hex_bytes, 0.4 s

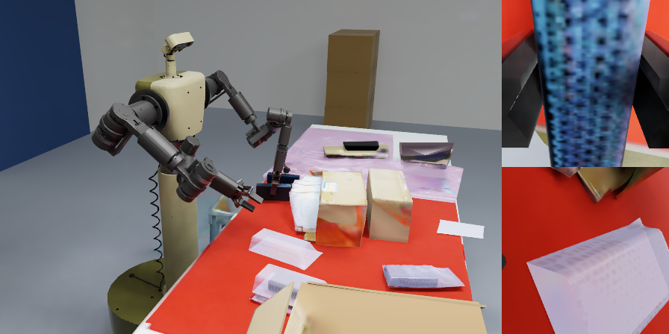R 27 774 1685, 84 52 -12, 33 -68 -65, 75. L 100 833 1991, -18 98 2, -6 1 -100, 34. Camera 896, 0 34 94, 100 0 0

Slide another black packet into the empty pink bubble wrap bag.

99079973BA85431C88001693A1366343775E8A8FFF
